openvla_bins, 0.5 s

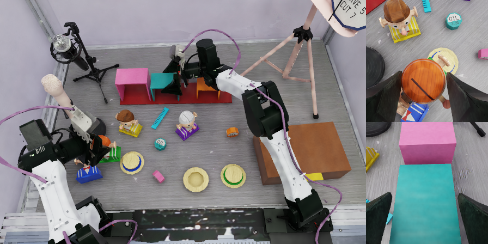R -67 -153 1081, -97 11 20, 0 -87 50, 86. L -246 63 876, 58 -33 74, 75 56 -34, 56. Camera 957, -4 -49 -87

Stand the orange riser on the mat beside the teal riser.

155 107 96 144 138 127 255 128 128 128 128 128 128 45
